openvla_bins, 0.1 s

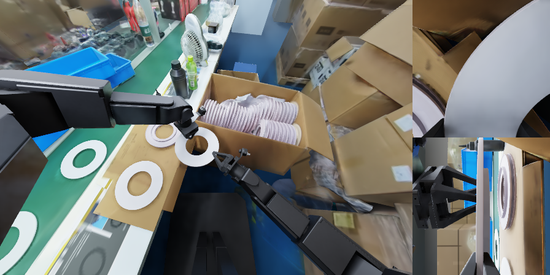R 37 72 496, -76 -56 33, 0 51 86, 4. L -87 -18 544, 0 49 87, 64 66 -38, 50. Base. Camera 543, 0 -50 -87

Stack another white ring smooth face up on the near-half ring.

128 128 128 128 128 128 0 127 128 129 127 128 128 20 128 128 128
